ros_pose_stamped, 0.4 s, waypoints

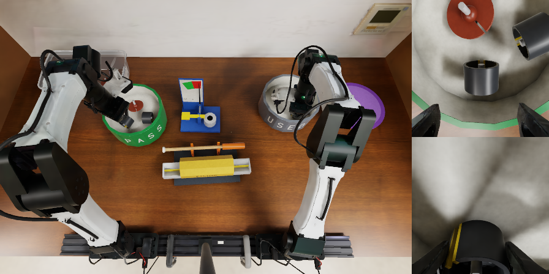R 458 -335 60, -5 -16 -99, 96 -27 0, 45. L 394 293 156, 15 -3 -99, -44 -90 -4, 62. Camera 43 1 785, 39 1 -92, 1 -100 0
right_pose: {position: {x: 0.4582, y: -0.3351, z: 0.0598}, orientation: {x: 0.793, y: 0.603, z: -0.068, w: 0.050}}
right_gripper: {position: 0.0448}
left_pose: {position: {x: 0.3940, y: 0.2932, z: 0.1564}, orientation: {x: -0.971, y: 0.227, z: -0.076, w: 0.002}}
left_gripper: {position: 0.0619}

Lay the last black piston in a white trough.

right_pose: {position: {x: 0.4559, y: -0.3348, z: 0.0904}, orientation: {x: 0.803, y: 0.590, z: -0.048, w: 0.071}}
right_gripper: {position: 0.0317}
